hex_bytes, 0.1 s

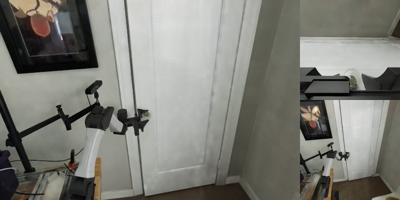R -47 543 983, 95 1 31, 0 100 -1, 74. Camera 667, -2 40 92, 100 5 0

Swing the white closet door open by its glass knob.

800800800800800800000
